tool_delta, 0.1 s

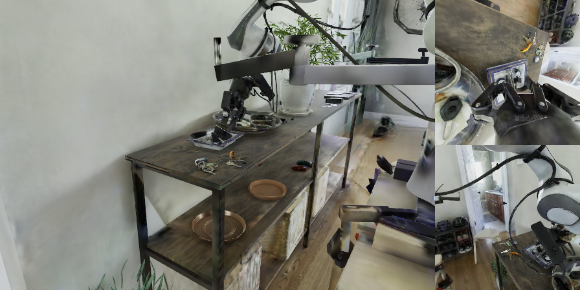R 36 253 966, -32 81 -49, -47 -59 -66, 50. Camera 322, 0 32 95, 100 0 0

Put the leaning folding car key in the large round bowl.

R499497521502498500499
